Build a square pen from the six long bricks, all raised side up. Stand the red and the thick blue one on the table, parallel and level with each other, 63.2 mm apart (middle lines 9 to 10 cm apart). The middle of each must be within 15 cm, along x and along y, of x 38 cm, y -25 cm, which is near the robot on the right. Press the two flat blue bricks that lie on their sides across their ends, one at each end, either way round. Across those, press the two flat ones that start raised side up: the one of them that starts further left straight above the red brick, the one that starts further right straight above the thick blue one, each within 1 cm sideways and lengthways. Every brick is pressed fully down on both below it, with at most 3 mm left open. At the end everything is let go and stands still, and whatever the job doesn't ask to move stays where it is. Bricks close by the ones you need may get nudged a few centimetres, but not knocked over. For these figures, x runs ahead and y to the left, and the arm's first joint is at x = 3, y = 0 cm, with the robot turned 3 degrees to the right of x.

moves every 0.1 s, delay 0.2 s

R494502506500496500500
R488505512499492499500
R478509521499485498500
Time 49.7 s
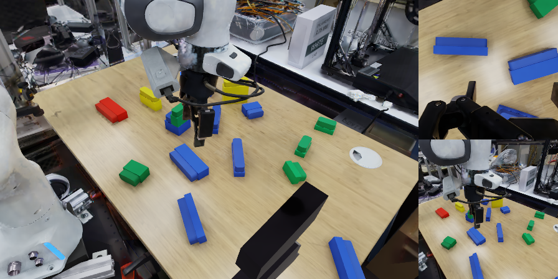C542 R489604369486599499466496594087e395492328

R471512527498480497500
R473511524499482497500
R472511524499481496500
R471510523500479495500
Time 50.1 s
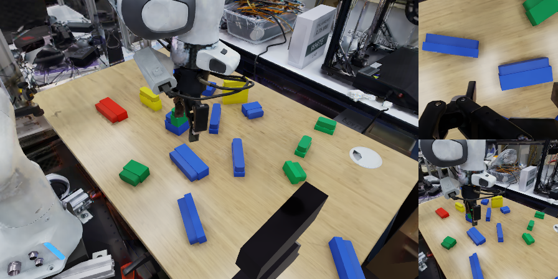C542 R484607376486599495454498589087e395492328

R475508519500481495500
R473509521500480495500
R472509523500479495500
R476508519500481495500
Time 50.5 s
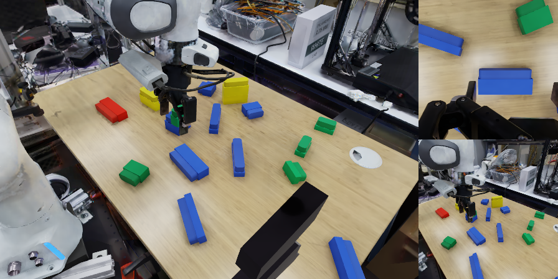C542 R475611385490599492437500577087e393492327

R474509521500480495500
R473510523500479495500
R476508519501481496500
R475509521501480495500
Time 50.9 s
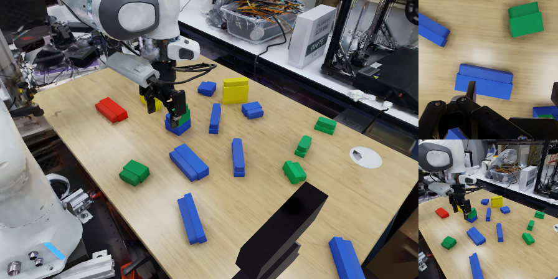C542 R468614392494599490425502566087e393493327

R474510523501479495500
R477509520501481496500
R475510522501480496500
R474511525501479496500
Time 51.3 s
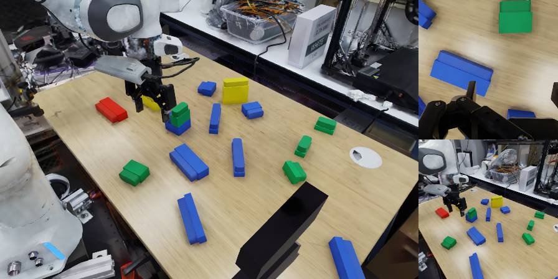C542 R459617400499599489414504550087e393493327

R479511522501481496500
R477512524500480496500
R475514526500478496500
R479512523501481497500
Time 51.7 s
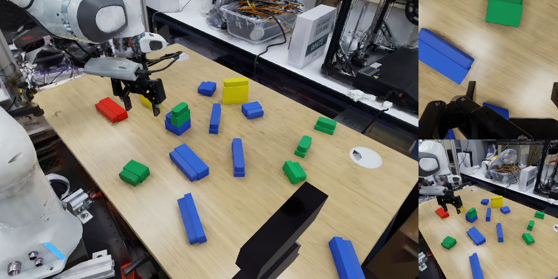C542 R450620408505599490405508531087e393492328

R476513526501480497500
R475514527501479497500
R479512524501481497500
R476512527501480497500
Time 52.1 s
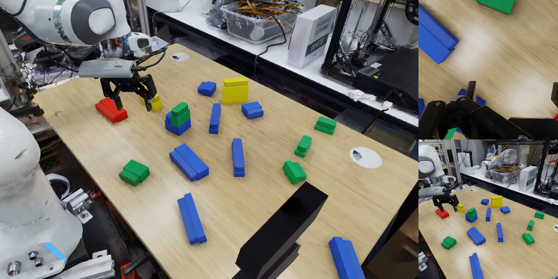C542 R444623415509599492402510515087e395492330

R475512530502479497500
R478510527501481498500
R476511530501480498500
R475511533502479498500
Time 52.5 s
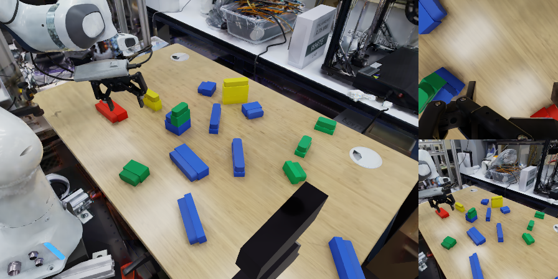C542 R436626422513599496401513496087e397492334

R478510530502481498500
R476511532502480498500
R474512534502478498500
R477510531501481499500
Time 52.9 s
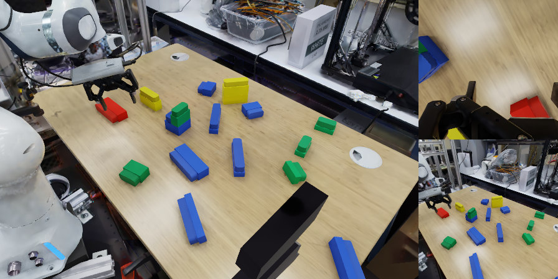C542 R428629430516599500404516477087e399492340

R474512533501480499500
R473512535502479499500
R476511532502482499500
R474512532502481500500
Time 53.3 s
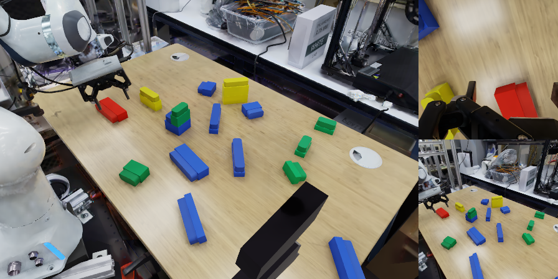C542 R420633439518598506412519457087e402492347

R475511531502482500500
R476511531502483500500
R482508524502487500500
R485508521502489500500
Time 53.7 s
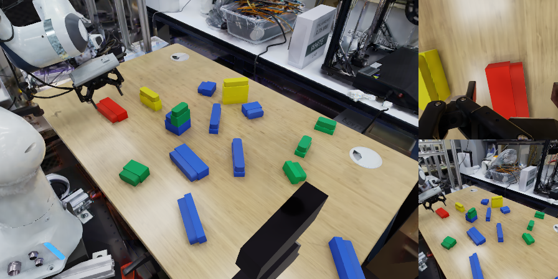C542 R413636446518598510420521444087e404493354

R487507519502491500500
R488507518501492500500
R489506517501494500500
R490505515502495501500
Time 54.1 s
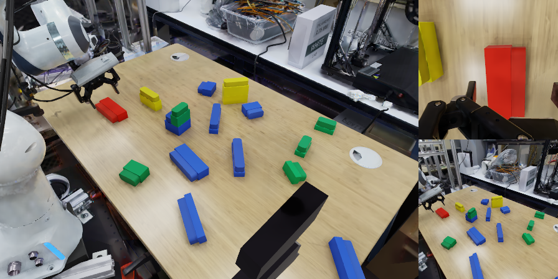C542 R409639451517598514428522434087e407495359

R490505514502496501500
R493503511502497500500
R495504509
R497506509
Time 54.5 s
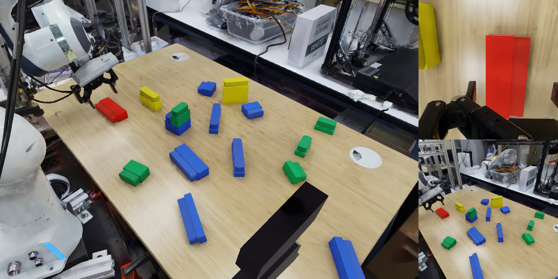C542 R407640453516598515432522430087e409496362

R498506508
R498505508
R499502507
R499500506
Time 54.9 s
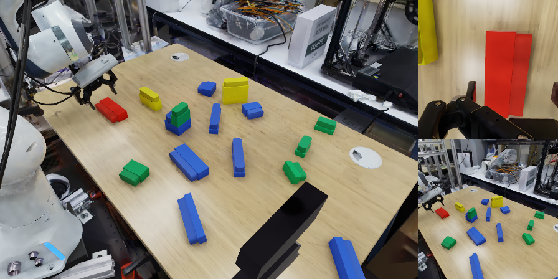C542 R406642454516598515433522429087e410497365

R500499506
R500499506
R500499505
R500500503
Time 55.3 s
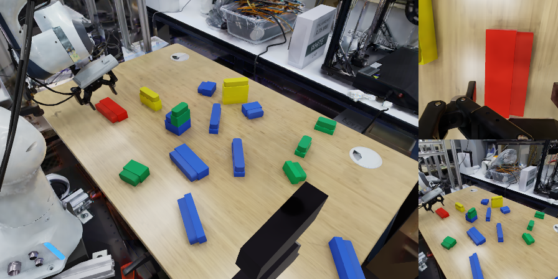C542 R406642455516598515433522429087e410497365

hold
hold
hold
hold
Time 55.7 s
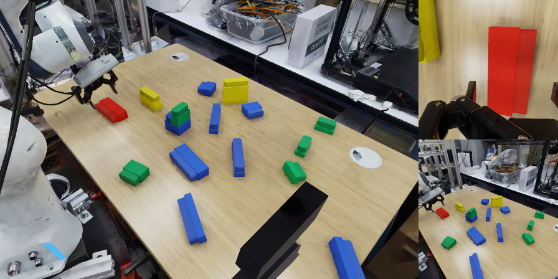C542 R406642456516597516432523430087e411498366

hold
R501503500
R502507501
R503512502
R503515502
R503516503
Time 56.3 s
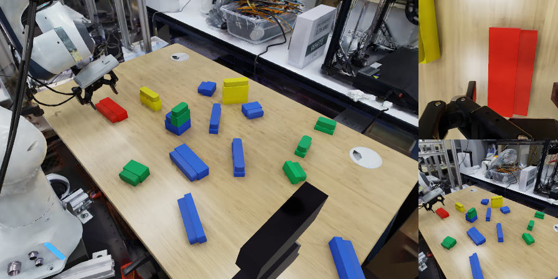C542 R407643456516597517433523430087e411498367

R502514503
R501512503
R501510503
R501510503
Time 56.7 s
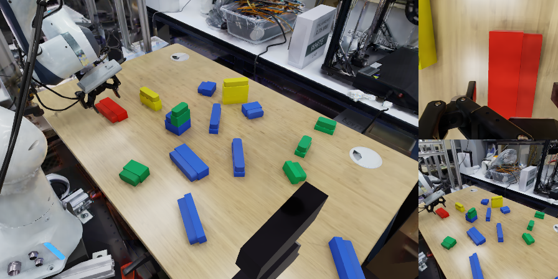C542 R408648456516597516432523430087e413500371

R500508503
R500506503
R500505503
R500503502500500501483
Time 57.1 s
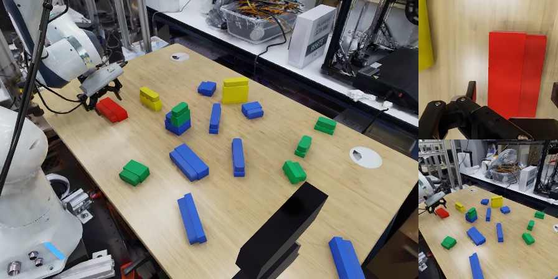C542 R408650457516597516432523430087e414501373

R500502501500500501483
R500501501500500500486
hold
hold
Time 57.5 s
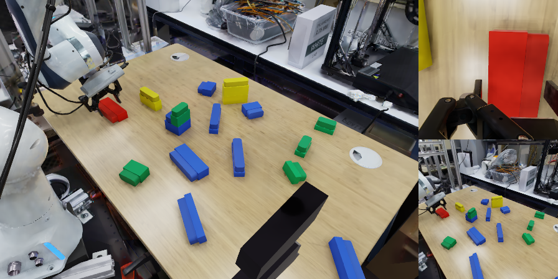C542 R408651457516597516432522430070e415502374

hold
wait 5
R500500500500500500460
R500500500500500500460
R500500500500500500460
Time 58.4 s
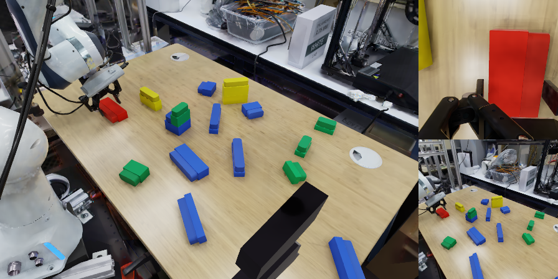C542 R408651457516597516432523430069e415502374

R500500500500500500460
R500500499500500500460
R500500499500500500460
hold
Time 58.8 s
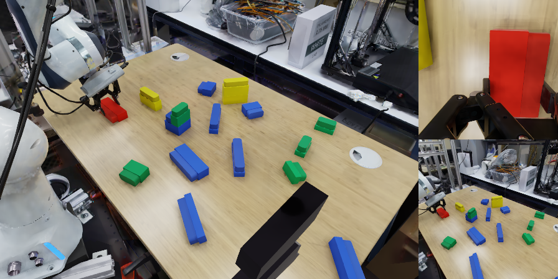C542 R408651457516597516432523430057e415502374

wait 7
R500494499
R500488499
R506478491498501502490
R513468484496502504490
R524465472494503505490
R533466462492504505490
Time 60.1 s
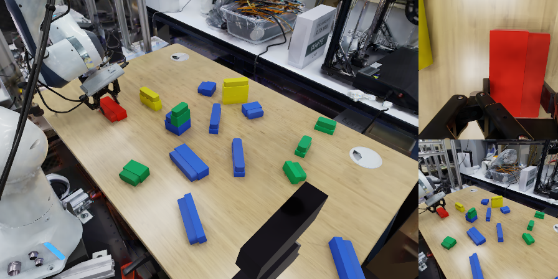C542 R407649458513598515430520431057e415501373

R537469455491504504490
R528477462493502503490
R526479462493501503490
R526480460492502505490
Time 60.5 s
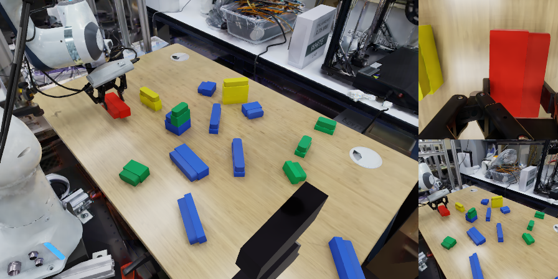C542 R415642451506599509425511435057e412497363

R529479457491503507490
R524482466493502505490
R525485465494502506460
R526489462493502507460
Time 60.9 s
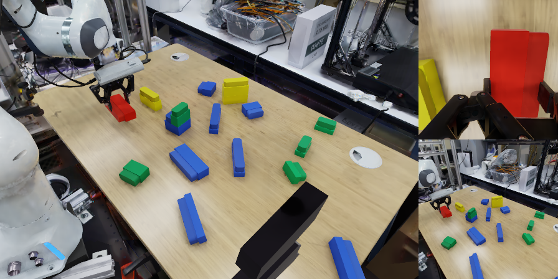C542 R424637442500600501421501439045e408494355

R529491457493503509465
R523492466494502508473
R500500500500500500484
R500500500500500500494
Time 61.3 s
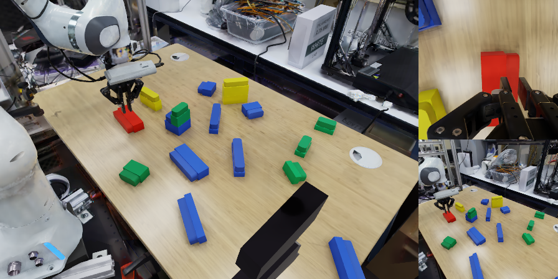C542 R432635434495600496418493443011e407493352

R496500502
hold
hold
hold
